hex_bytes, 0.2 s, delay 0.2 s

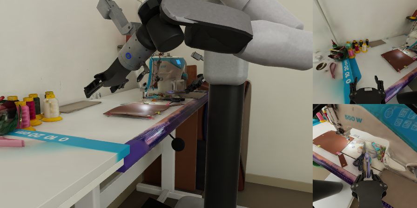R 160 178 1317, -79 60 -6, -8 -1 100, 24. L -142 90 663, -57 58 58, 70 -3 72, 70. Camera 224, 0 19 98, 100 0 0

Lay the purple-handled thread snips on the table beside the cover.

8058098107FF8077FDFFF800800800800800800000
